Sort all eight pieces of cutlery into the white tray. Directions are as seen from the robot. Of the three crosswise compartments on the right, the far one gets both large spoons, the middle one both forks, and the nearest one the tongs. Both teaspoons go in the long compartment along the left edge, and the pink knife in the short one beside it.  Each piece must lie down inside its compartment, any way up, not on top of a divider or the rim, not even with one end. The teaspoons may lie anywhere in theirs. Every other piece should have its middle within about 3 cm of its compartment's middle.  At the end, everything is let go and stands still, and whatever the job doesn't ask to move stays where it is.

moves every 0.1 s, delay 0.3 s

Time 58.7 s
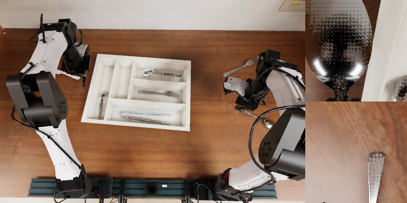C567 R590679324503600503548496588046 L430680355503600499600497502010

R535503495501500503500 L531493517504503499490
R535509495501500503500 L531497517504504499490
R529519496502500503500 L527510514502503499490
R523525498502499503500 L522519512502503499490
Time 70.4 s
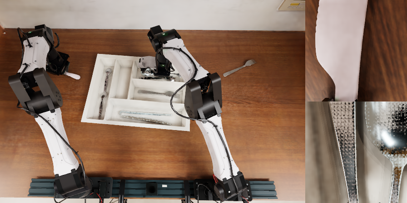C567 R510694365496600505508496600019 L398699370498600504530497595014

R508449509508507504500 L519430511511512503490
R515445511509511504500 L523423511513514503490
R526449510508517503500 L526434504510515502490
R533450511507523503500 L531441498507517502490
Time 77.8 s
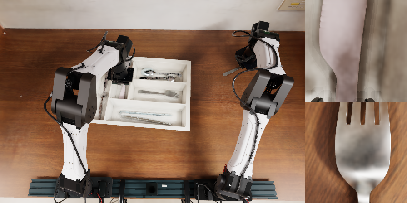C567 R608700381515597518544509411008 L468698355500600502600500492025

R501463505504500499492 L500473502503500499500
R492444505505494498492 L500460502503500499500
R483428508507487497492 L500452504504500499500
R472419504506480497492 L491448504504500499500
R476426509509482497492 L492463504504500499500
R472424507510480497492 L484463502504499499500
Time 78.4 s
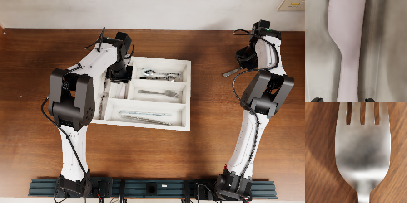C567 R606697377514598513545505411008 L468691354500600502600500492025

R471436499505477499492 L477477492501500500500
R467445492502474499492 L469485487500500500500
R463458494503471500492 L464495481
R461466492503470501492 L463505475496502500500
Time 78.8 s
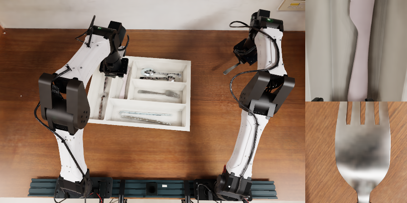C567 R599683375513598513560502420008 L464678353500600504600500493025

R460473490502470502492 L465509475496503500500
R460478489501470502492 L467508477497503500500
R459479490502470502492 L468504479498503500500
R459477490503470503492 L467502480499503499500
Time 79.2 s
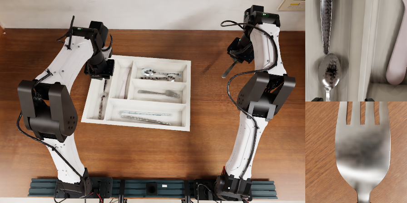C567 R589677371511599511578498438008 L451675348500600503600500495025

R459476490503470503492 L467502481499503499500
R459475490503470504492 L467504480499504499500
R459476490504470504492 L468504481499504499500
R459478490504470504492 L468504480498504499500
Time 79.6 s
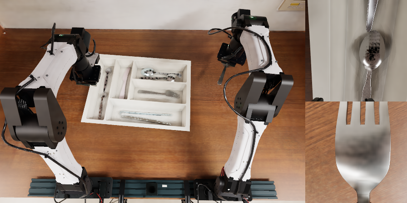C567 R578678366508599508592496462008 L439676341500600501600501496025

R458478489504469505492 L468504481499504499500
R458478489504469505492 L468504480499504499500
R459478489504470505492 L468495484500504500500
R459478489504471506492 L468486489502504500500
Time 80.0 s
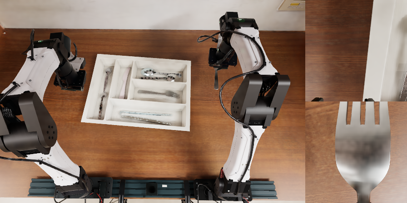C567 R566677362504600506599497489008 L426676336500600500600500496025

R469479494505478506492 L479488494502504500500
R472479495505480506492 L478483494501504500500
R472480494505480506492 L476479492500504500500
R470479493505480506492 L471477491500503500500
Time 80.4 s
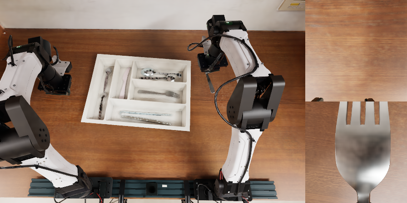C567 R556677358501600505599499517008 L414674331499600501600501496025

R464479491505477506492 L474474493500503500500
R461479489505474507492 L478472495500504499500
R458479487505472507492 L486481500500504500500
R457479486505471508492 L492494504500503500500
